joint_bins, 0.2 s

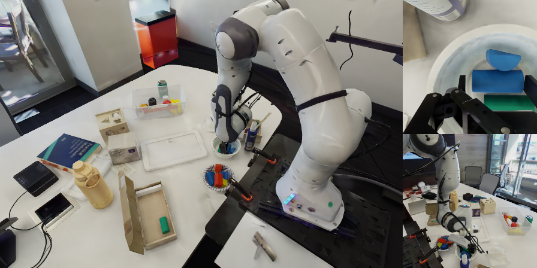R joints -3 47 -15 -138 -13 179 -19, 371 -160 36, -14 -15 -98, -30 95 -10, 73. Camera 34 516 904, 42 -55 -72, -80 -61 0

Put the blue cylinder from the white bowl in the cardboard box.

128 128 128 128 128 128 128 212
